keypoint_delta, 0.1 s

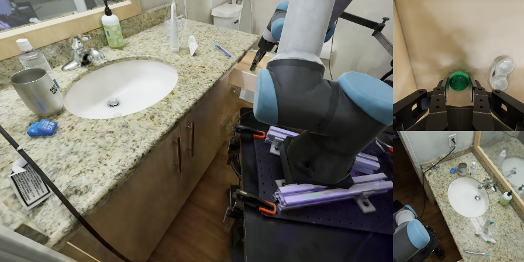R 324 478 952, -20 97 12, -51 0 -86, 30. Camera 372, 3 72 69, 100 -4 0

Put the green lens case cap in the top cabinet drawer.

R499511499493500488507500513
